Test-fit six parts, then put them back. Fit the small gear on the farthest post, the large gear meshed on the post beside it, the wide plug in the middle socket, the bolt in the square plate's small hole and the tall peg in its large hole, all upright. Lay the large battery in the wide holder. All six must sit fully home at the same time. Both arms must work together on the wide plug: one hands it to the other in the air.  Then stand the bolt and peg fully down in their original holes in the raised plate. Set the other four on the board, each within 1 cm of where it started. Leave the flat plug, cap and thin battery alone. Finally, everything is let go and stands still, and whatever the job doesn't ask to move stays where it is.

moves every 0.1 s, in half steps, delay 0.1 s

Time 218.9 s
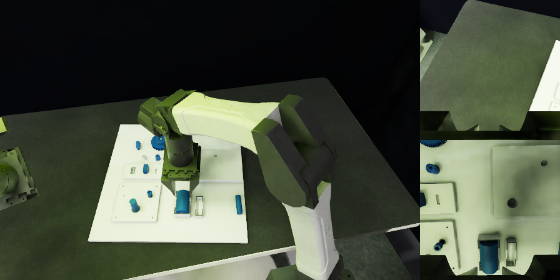C549 R483660342500600508600500497036 L403636327470577556588501547030

R497528497494500498500 L497510469
R500530496495500496500 L499510470498500499500
R500532494493500495500 L499510470
R500532494493500495500 L499510470500500500500
R500528496495500496500 L502512473
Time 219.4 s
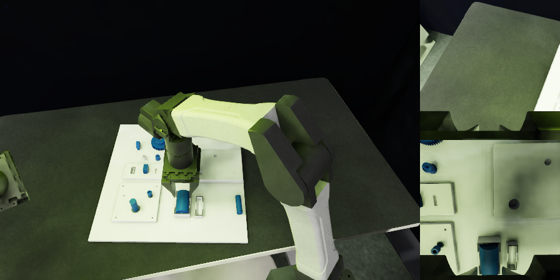C549 R483663342500600507600500497036 L400636324468576556587500549030

R500522496495500496500 L507512477
R500518496 L510512485
R500516496 L510512485
R500516496 L510512485
R500514496 L510512485
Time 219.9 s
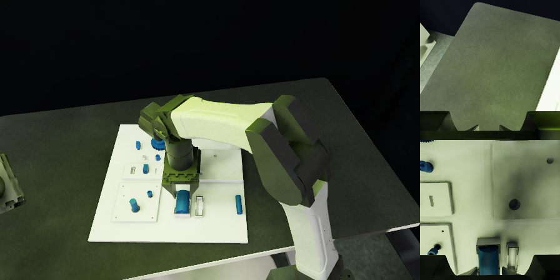C549 R483664342502600506600499497036 L400636323468576557587500549030

R497508497 L508508486
R497502497 L506504491
L502504494
L502504494
L502504494
